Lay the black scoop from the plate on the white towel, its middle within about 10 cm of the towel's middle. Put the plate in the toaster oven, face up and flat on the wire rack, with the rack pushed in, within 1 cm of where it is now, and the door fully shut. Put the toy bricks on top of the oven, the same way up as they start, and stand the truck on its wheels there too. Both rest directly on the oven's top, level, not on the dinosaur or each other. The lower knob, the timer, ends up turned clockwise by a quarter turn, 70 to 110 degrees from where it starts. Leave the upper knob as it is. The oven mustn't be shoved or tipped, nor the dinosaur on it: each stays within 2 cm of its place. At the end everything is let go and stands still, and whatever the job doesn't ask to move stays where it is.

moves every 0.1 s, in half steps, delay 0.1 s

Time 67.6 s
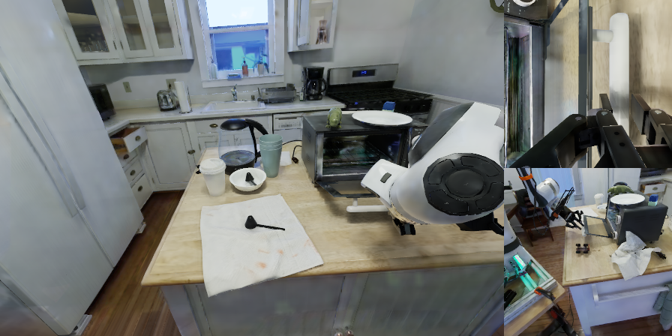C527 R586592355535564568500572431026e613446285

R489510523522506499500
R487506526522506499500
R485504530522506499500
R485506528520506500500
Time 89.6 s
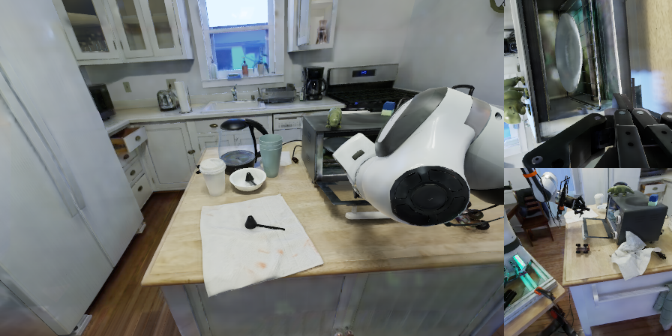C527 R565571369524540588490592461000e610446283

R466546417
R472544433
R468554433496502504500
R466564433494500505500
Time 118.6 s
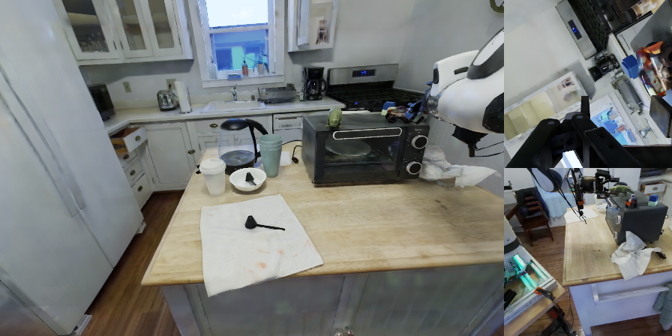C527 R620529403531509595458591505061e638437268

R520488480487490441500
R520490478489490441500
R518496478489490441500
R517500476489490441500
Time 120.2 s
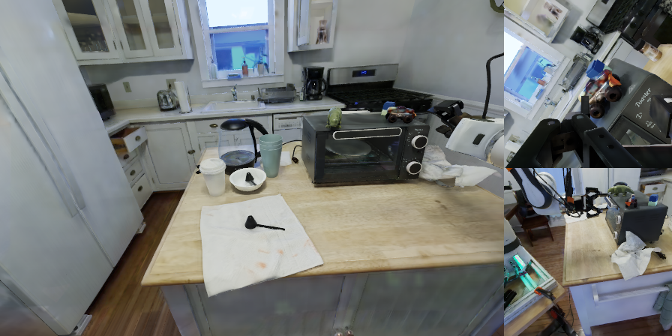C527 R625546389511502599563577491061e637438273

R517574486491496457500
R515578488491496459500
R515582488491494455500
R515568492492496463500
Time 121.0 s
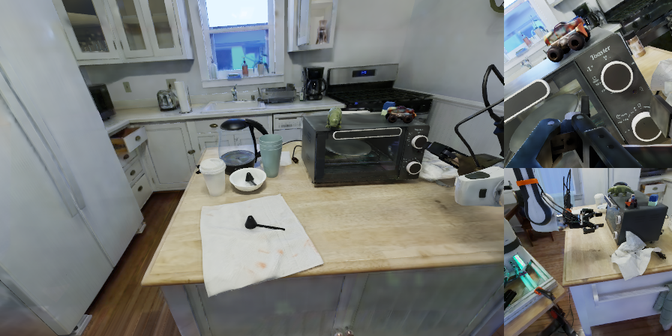C527 R626566383504506600588546494061e630445294

R523572505493498459500
R521564510494498462500
R520562516494498462500e461544559
R518556518494498462500e455540549
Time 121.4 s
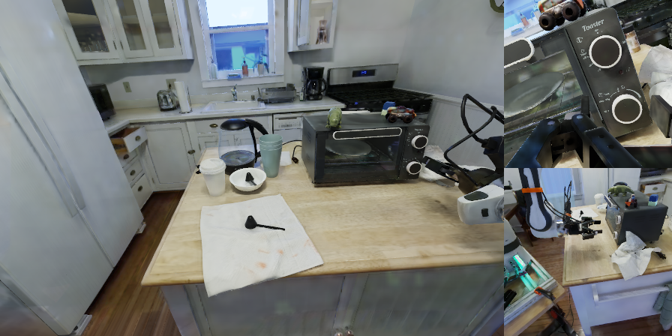C527 R627575382503509600595531495061e627449302

R514548520494498464500
R510540519496496466500
R512528517497500476500
R514522518497500476500e463520512
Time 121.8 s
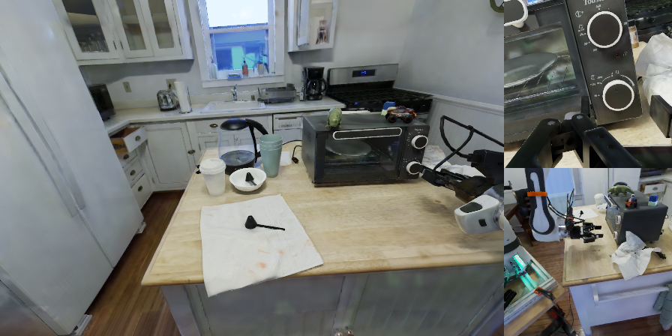C527 R627580383501511599598519497061e622453307

R515518522497500474500e460518507
R513518525497498472500
R511522525495500470500
R515524524493500473500
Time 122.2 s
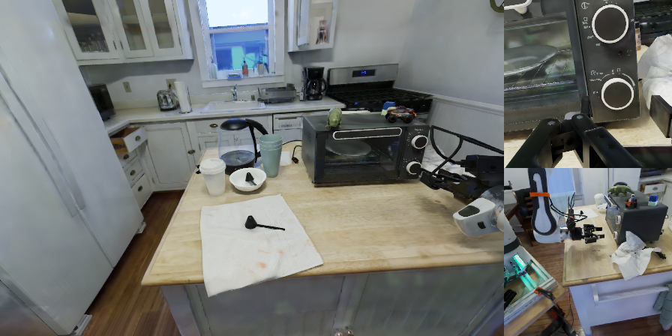C527 R627581384499510600600509500061e618455308

R516522520494502479500e472510499
R516516516494504487500e475508497
R512514513495504491500
R511512511495504493500
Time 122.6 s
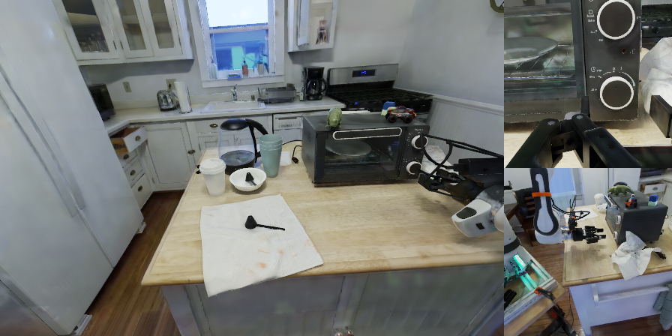C527 R627583385498511599600503501061e616456308

R518512512495506494500
R517508510495506494500
R513504507498506496500
R504502504
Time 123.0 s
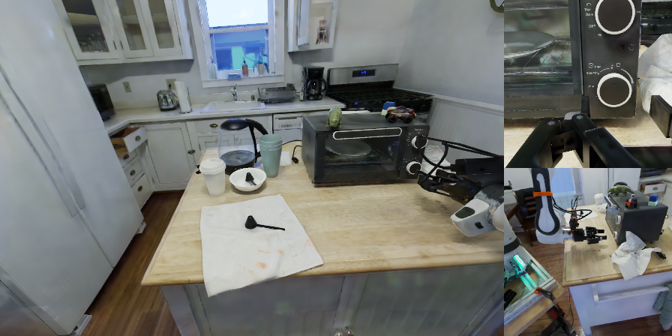C527 R629584387501513599600501499061e615457308

hold
hold
hold
hold
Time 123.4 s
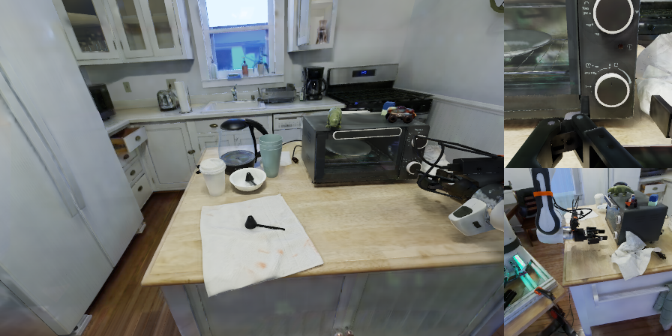C527 R629584387502513599600500498061e614457308

hold
R500502518
R498506534
R499506540
R503508544e475516507
R507508541e470518505
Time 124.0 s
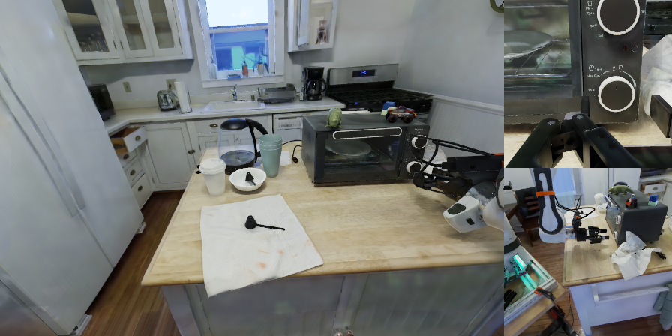C527 R628584391502513599600500498061e613458308

R504508536
R499508528
R499508522
R503508522e468516500
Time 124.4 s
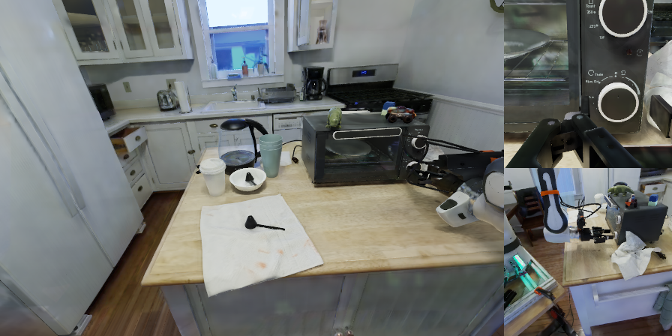C527 R629585396502513599600498498061e610459309

R504506520e465516496
R502506520
R498506518
R502506514
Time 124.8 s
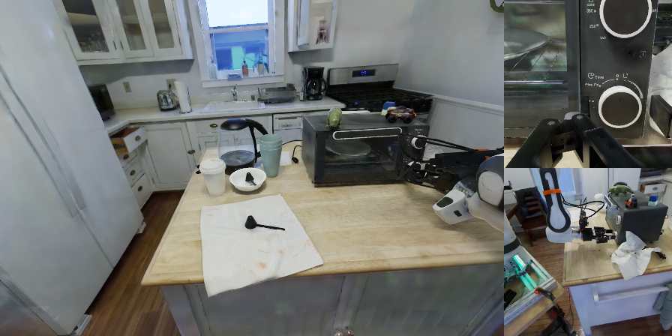C527 R628585398502513599600498498061e607461308

R505504509e480510498
R507504505e484508498
R504504502
R502504502
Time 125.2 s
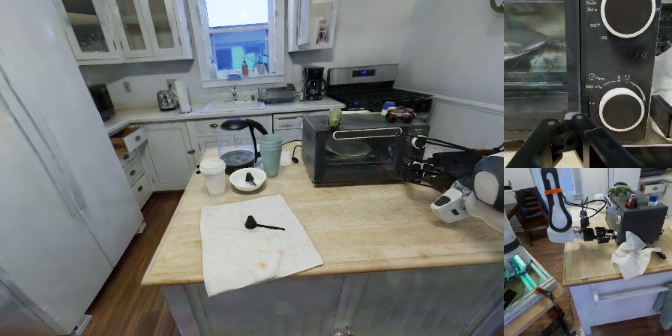C527 R629585399502513599600498498061e606462308

R504502502
R504502502500502504460
R502500502500502502460
R500500500500502500460
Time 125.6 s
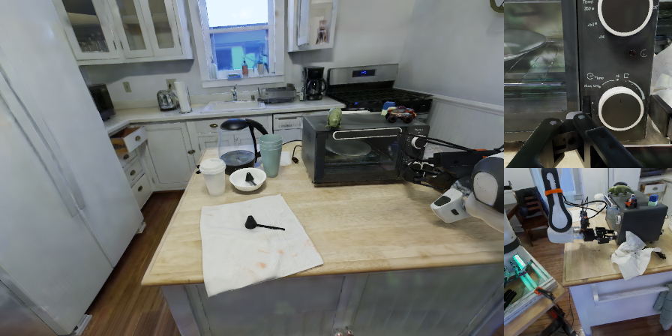C527 R629586400502513599600500498049e605462308

R498500500500500500460
R498500500500500500460
R498500500500500500460
R498500500500500500460
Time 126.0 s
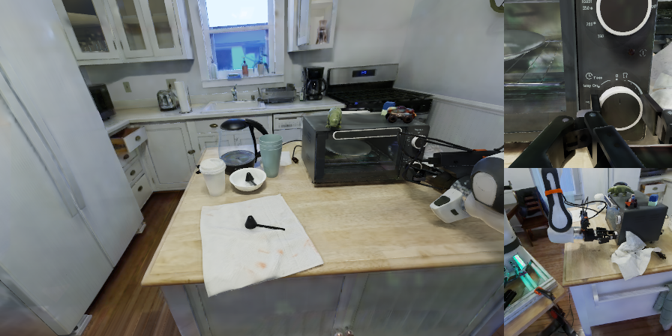C527 R629586400503513599600500497043e604463308

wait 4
R498500500501502522490
R498500500501506542490
R498500500501510580490
R498500500503514610490e525490507
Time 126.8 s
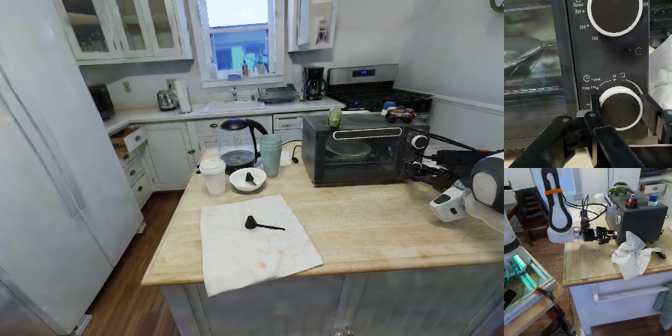C527 R629586400503513599598517495043e605462309

R498500500502516637490e533488510
R496500498503518649490
R494500499503518651490
R492498499503516649490
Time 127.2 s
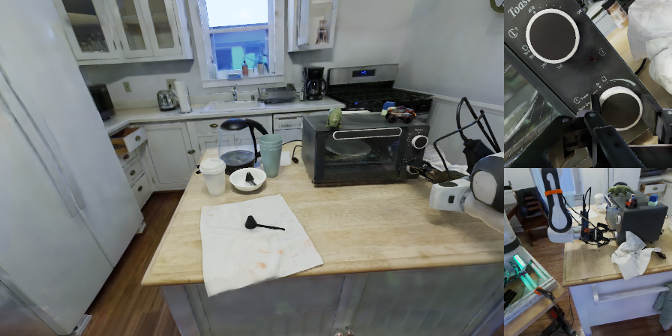C527 R630586400504513599563576487043e607462309

R492498499502512625490e537488508
R490496499504508602490e525490503
R488496499502502570490
R488494501502500548490
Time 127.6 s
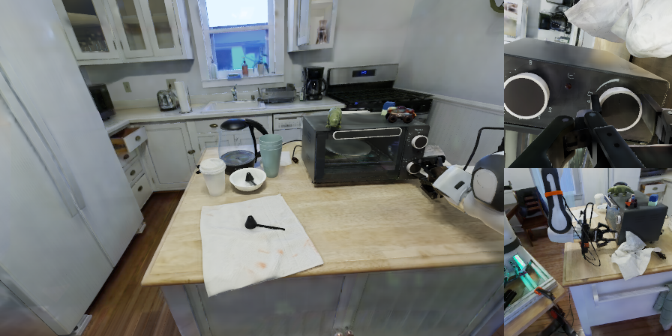C527 R630587400505514599511598486043e611461311

R488494501501496526490
R488492501502496514490e504494496
R488492501501494506490e504494496
R488492501500494504490
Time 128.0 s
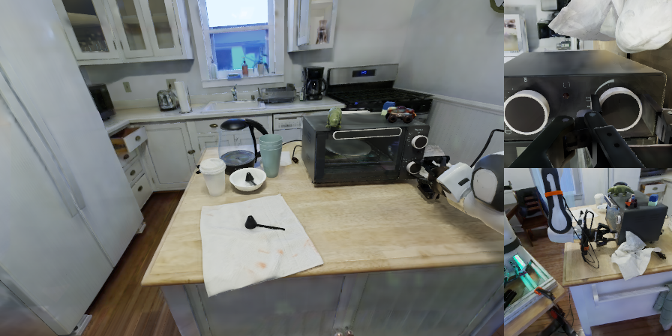C527 R631587400505514599500599486043e611461311

R488492501500494502490
R488492501500494500490
R488492501500494500490
R488492501502494500490
